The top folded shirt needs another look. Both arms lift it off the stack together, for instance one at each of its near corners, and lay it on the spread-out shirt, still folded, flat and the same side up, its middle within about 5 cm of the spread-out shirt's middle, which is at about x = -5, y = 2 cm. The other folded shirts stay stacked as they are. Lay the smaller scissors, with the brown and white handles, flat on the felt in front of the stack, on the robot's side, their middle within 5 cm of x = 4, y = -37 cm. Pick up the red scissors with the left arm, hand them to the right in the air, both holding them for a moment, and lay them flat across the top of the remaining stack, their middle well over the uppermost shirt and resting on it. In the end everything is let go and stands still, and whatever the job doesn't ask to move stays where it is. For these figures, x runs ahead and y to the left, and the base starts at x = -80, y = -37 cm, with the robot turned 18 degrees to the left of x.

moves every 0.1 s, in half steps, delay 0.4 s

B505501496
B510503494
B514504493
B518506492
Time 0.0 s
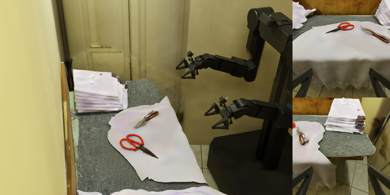C535 R546782706409535478476499597099e655797746 L574785600409536480479500598099e690797614

B519507491
B520507491
B520507491
B520507491
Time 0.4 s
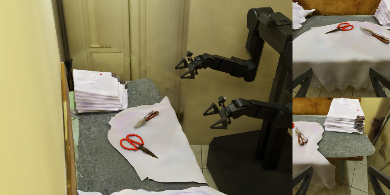C535 R545782706409535478476499597099e654797745 L572785600408536481480500598099e688797614

B520507491
B520507492
B519507492
B519507491
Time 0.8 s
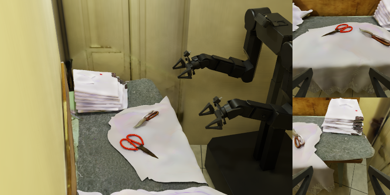C535 R541782707408535480478499598099e651797744 L566785600408536483482500598099e683797611

B519507491
B520507491
B520507491
B520507491
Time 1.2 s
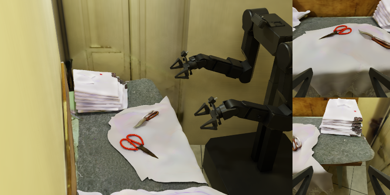C535 R536782707408535482480499598099e647797742 L560785600408536485483500599099e676797609

B520507491
B520507491
B519507491
B519507492
